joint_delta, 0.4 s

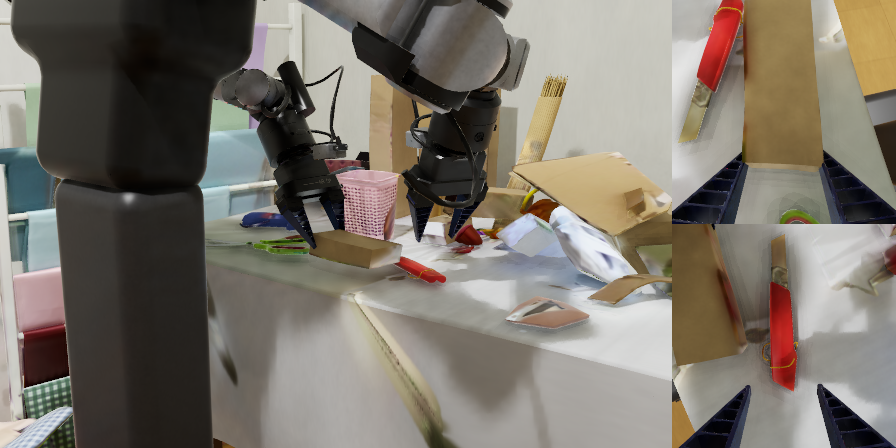R joints 0 -65 4 -119 -74 72 -129, 294 -287 77, 19 38 -90, 90 -44 0, 57. L joints -63 35 -76 -96 78 44 123, 273 -95 41, -12 -60 -79, -98 20 -1, 58. Camera -682 -868 350, 76 61 -22, 62 -78 0

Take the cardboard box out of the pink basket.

R500500500500500500500499 L513489493524500489516459
